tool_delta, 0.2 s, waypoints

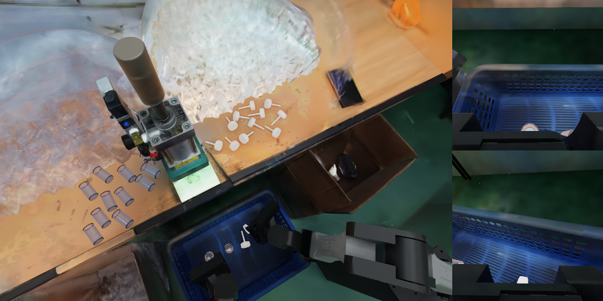R 88 872 49, -69 59 43, 66 25 71, 27. L -56 840 -59, -40 59 70, 87 2 49, 45. Camera 716, 0 93 36, 100 0 0

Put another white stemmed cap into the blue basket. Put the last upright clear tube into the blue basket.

R557475445501503501504 L545498451499502499503
